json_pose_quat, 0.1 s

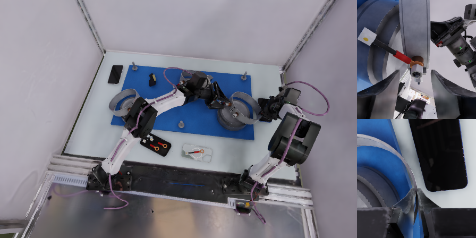R 362 -429 57, 59 3 -81, -36 -88 -30, 5. L 378 -227 117, 9 -91 -41, 12 -40 91, 47. Camera -149 -25 937, 47 3 -88, 3 -100 -1
{"right": {"position": [0.362, -0.429, 0.057], "rotation": [0.091, -0.924, 0.224, -0.296], "gripper": 0.005}, "left": {"position": [0.378, -0.227, 0.117], "rotation": [0.544, 0.836, 0.075, 0.002], "gripper": 0.047}}

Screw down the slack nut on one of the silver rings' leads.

{"right": {"rotation": [0.091, -0.924, 0.225, -0.296], "gripper": 0.000}, "left": {"position": [0.382, -0.225, 0.120], "gripper": 0.003}}
